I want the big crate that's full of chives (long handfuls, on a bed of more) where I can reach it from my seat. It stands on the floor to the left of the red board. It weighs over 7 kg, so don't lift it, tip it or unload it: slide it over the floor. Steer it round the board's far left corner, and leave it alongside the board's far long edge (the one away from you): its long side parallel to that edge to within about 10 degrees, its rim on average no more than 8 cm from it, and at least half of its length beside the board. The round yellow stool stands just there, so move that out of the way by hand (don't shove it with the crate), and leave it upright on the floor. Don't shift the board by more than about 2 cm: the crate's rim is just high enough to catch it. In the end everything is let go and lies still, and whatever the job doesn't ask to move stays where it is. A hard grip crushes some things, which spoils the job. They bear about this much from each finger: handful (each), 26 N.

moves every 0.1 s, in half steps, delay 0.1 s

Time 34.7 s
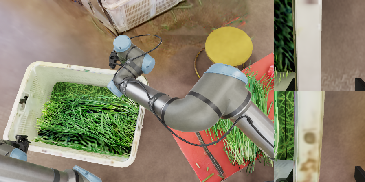C570 R457803380500600498514502599088 L319803281501600501484501401087

R502500502 L500498492
R503500503 L503498493
R503500505 L502496491
R504498507 L501496487
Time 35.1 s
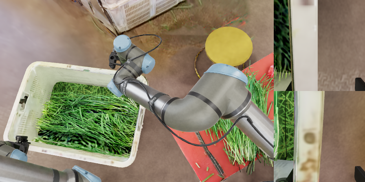C570 R457802380499600498514502599088 L319803280501600501484502401088

R502500508 L507492484498496500500
R500500510500498498500 L505494485
R497498515500496500500 L508490480498494500500
R498498517 L505494485
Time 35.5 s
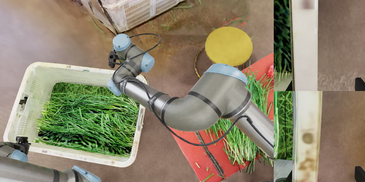C570 R457802381500600498513502599088 L320802279501600501485501401088

R493496522500494500500 L510490479500494502500
R498496519 L505494485
R494496526502494500500 L513490476500494502500
R500500500500500500500 L500500500500500500500
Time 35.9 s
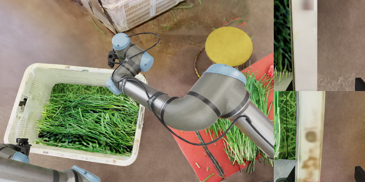C570 R455801382499600498511502599088 L322801277500600502488502401088

R500500500 L500500500
R507498484 L503498495
R503498485
R500496492
